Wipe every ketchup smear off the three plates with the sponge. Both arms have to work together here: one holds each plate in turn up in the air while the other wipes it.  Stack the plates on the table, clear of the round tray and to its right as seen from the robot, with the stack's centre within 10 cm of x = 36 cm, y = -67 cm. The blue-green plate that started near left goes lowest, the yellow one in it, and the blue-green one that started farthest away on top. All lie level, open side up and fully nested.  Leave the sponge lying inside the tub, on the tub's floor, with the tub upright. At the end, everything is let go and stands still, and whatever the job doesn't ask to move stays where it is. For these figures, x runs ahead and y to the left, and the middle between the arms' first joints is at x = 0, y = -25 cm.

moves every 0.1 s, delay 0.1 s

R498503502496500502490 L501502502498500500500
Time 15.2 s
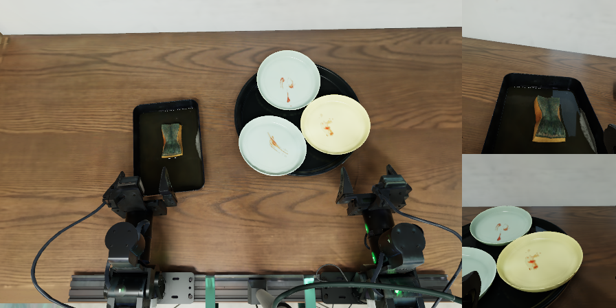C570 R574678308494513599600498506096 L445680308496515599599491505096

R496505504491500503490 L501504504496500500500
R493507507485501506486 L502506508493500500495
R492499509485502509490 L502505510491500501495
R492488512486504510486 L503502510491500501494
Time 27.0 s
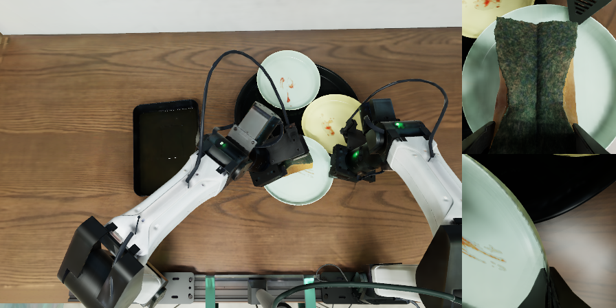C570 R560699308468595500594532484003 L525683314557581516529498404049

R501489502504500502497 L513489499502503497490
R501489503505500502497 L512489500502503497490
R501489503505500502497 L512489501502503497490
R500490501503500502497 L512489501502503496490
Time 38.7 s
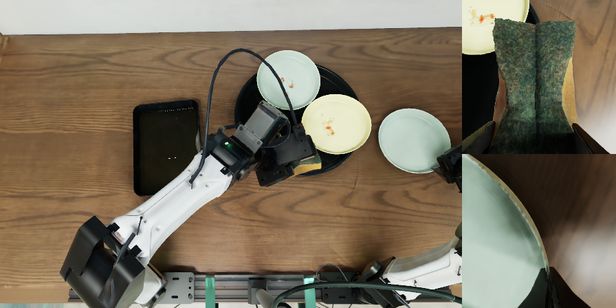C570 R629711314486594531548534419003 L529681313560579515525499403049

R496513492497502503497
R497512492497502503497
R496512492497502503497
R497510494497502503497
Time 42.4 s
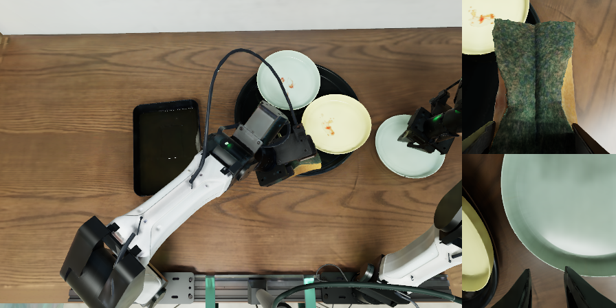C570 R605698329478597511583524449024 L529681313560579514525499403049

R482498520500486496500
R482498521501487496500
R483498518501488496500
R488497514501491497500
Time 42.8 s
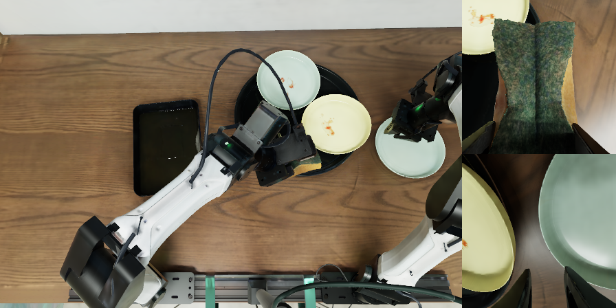C570 R599698335479598506589522460024 L529681313560579514525499403048

R491497513501492497500
R492497512501493497500
R491497512501493497500
R490497511501493498500
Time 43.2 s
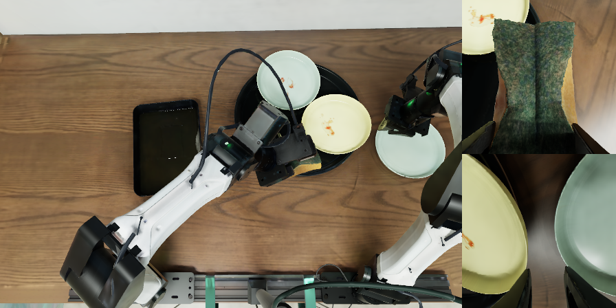C570 R596699338480598504592520466024 L529681313560579514525499403048

R491497511501493498500
R491497511501494498500
R492497510501494498500
R494497508501496498500
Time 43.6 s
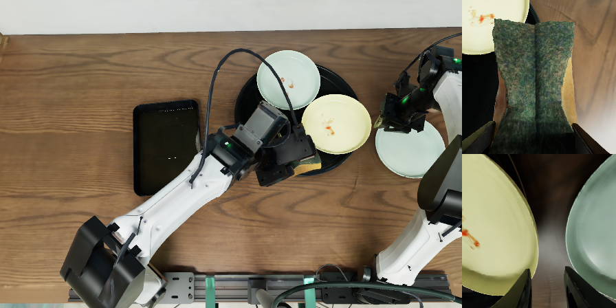C570 R594699339480598503593520470024 L529681313560579514525499403048

R496497507501497498500
R497496506502497498500
R497496506502497498500
R497496505502497498500
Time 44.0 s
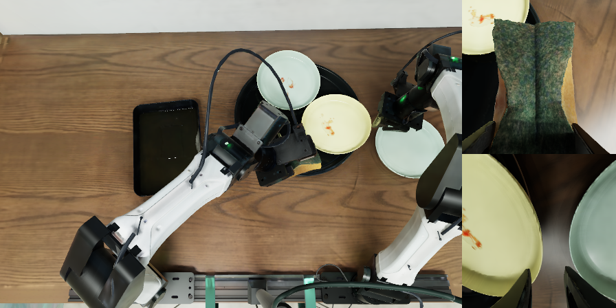C570 R594699340480598502594520471024 L529681313560579514525499403048

R497496504501498498500
R497496504
R499497504
R500499502
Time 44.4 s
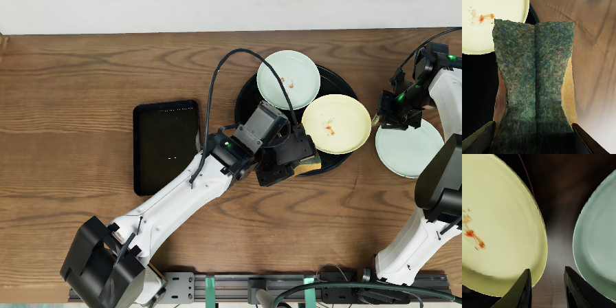C570 R593698341481598503594519473024 L529681313560579514525499403048

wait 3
R499506500
R499512499
R498519498
R496524495
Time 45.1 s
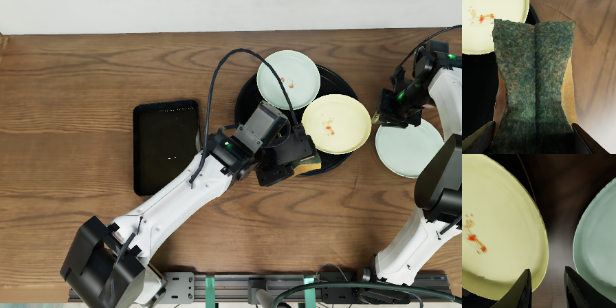C570 R593698343482598505595519474024 L529681313560579514525499403048

R495526491496500501500
R495523490496500501500
R496518490496500501500
R497517491497500501500
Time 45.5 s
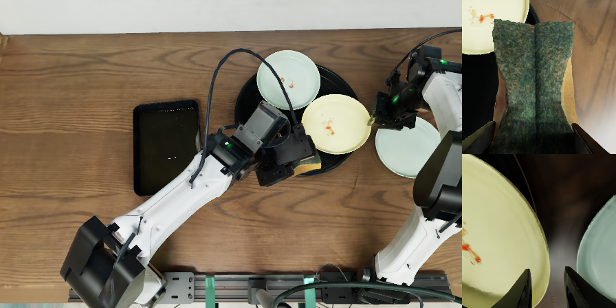C570 R592703343482598505595519475024 L529681313560579514525499403048

R497517492497501501500
R496519491496501501500
R496519491496501501500
R496517491496501501500
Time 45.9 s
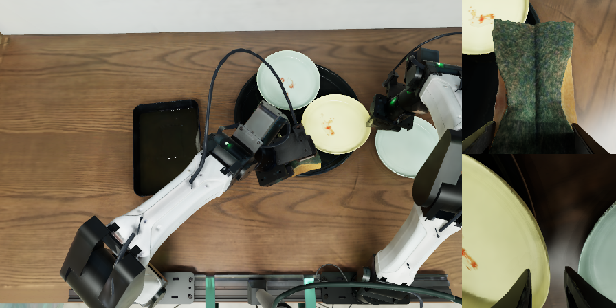C570 R592705343482598506595519475024 L529681313560579514525499403048

R497513490496501501500
R498511491497501501500
R498510491497501501500
R498510491497501501500
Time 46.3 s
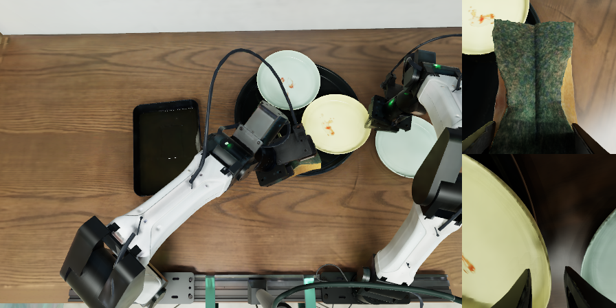C570 R592707343482598505595518475024 L529681313560579514525499403048

R498509491497501501500
R498507493
R499504496
R500502498
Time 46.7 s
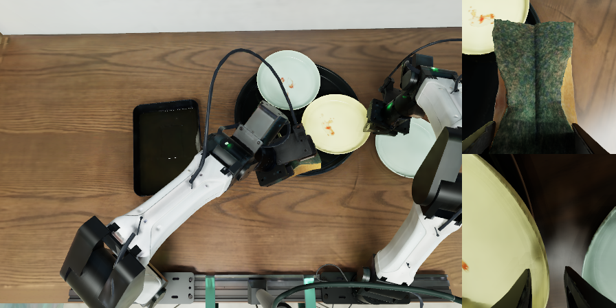C570 R591709341482598503595518475024 L529681313560579514525499403048

hold
hold
hold
R500499500500500500475
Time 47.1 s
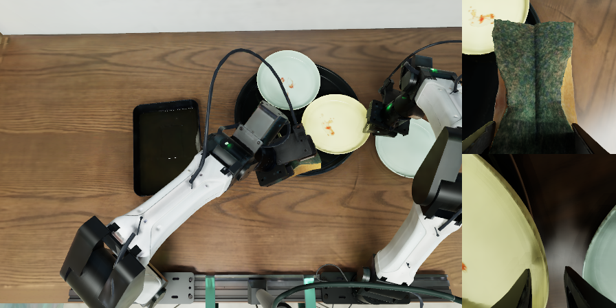C570 R591709341482598502595518474024 L529681313560579514525499403048

R500499500500500500475
R500499500500500499494
hold
hold
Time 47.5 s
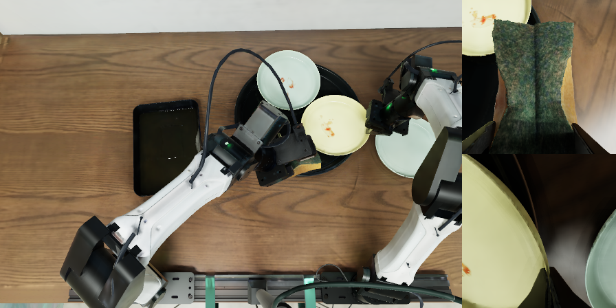C570 R591709341481598503595519474003 L529681313560579514525499403048

hold
R501486500501501502497
R501474500502501504497
R493459493504501507497
R485446494509500509497
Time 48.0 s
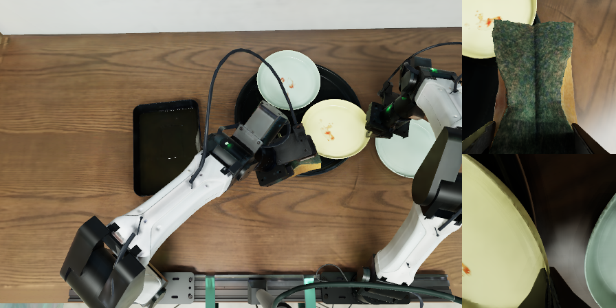C570 R590709338480598497594519473003 L529681313560579514525499403048

R476449489511499509497
R469462483511498508497
R466480475507497508497
R462489474505496507497
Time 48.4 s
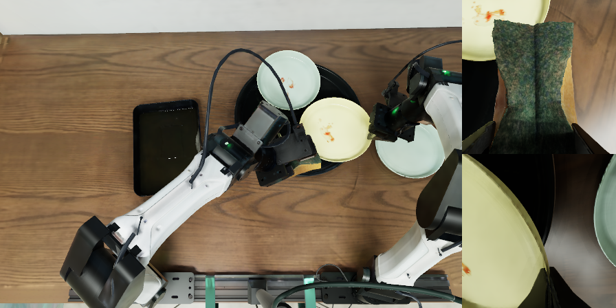C570 R587698333477597502594523474003 L529681313560579514525499403048

R461489474504496507497
R463486476505497507497
R464486477506497507497
R466487479505498507497
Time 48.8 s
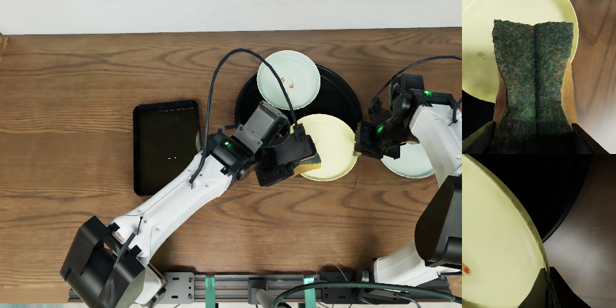C570 R575699321474597501595525480003 L529681313560579514525499403048

R469488481504498507497
R473489486504499507497
R479489491504500507497
R481489493504500507497
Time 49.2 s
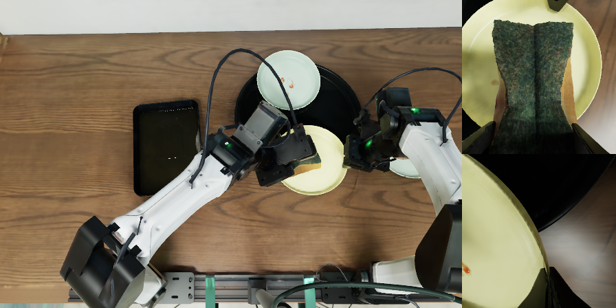C570 R569698314473596500595527483003 L529681313560579514525499403048

R483490495504500506497
R483490495504499506497
R484490496504499506497
R485490496504500506497
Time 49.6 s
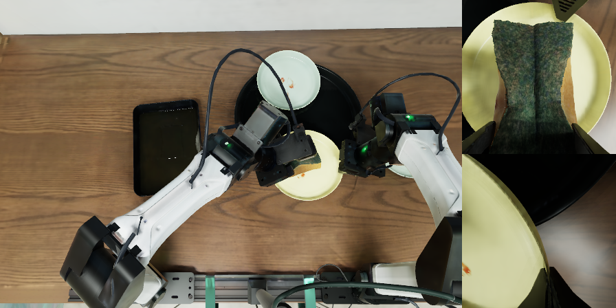C570 R566698311472596500595528484003 L529681313560579514525499403048

R485490497504500506497
R485490496504500506497
R486490498504500506497
R488490499503500506497
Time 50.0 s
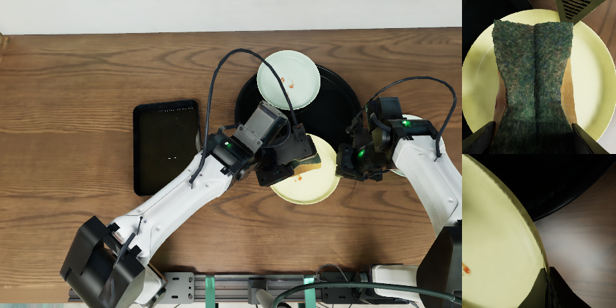C570 R564698309472596501595528484003 L529681313560579514525499403048

R490490502503500506497
R490490502503500506497
R490490502503500506497
R491490502503500506497
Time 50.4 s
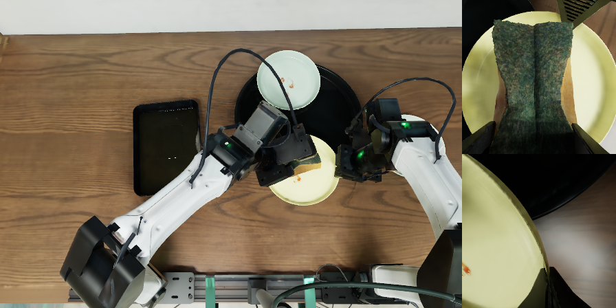C570 R563698308472596501595528484003 L529681313560579514525499403048

R492492502503500505497
R495494502502500503497
R497497501
R499499501
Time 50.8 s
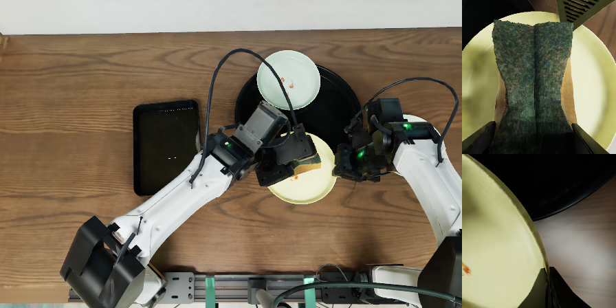C570 R561696308467594503593533485003 L529681313560579514525499403048

hold
hold
hold
L502508508
L504516516499500501490
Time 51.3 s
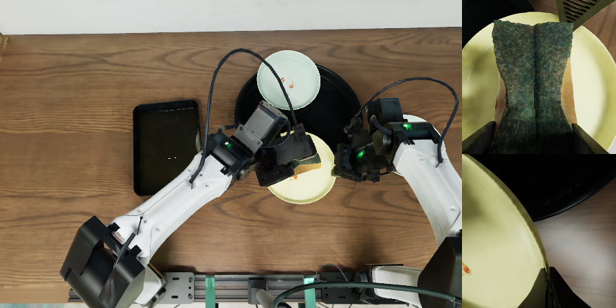C570 R560696308467594503593534485003 L530681313560579515525499403048

L498528515
L491533512
L490522505
L489525491
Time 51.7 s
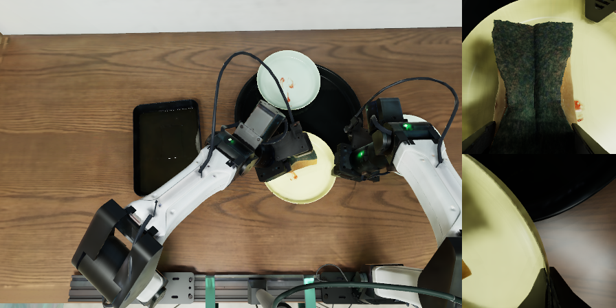C570 R560696308467594504593534485003 L529689318559579516526499404048

L491525483500502498490
L497521474
L504511469
R499499501 L512507472498501502490
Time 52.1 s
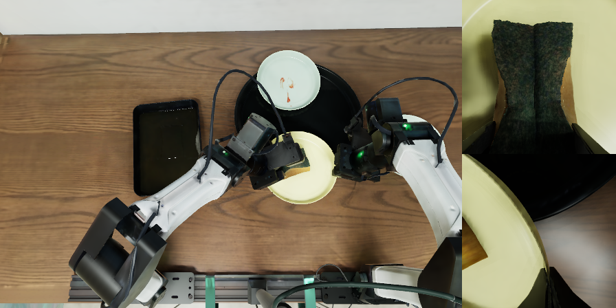C570 R561696308468595503594532485003 L527697316560578517526501403048

R498498501 L519507478498500503490
R497498501 L520506493498499503490
R496498500500500503497 L520505507498498503490
R496498500500500503497 L514505521498498503490
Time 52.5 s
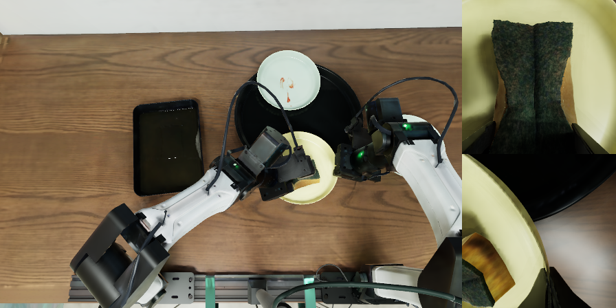C570 R562696308470595504594531485003 L533697309561578515523501403048

R496498500500500503497 L507505528497497503490
R496498500500499503497 L496505530497498503490
R496498500500499503497 L486506532498498502490
R498499500 L476507526
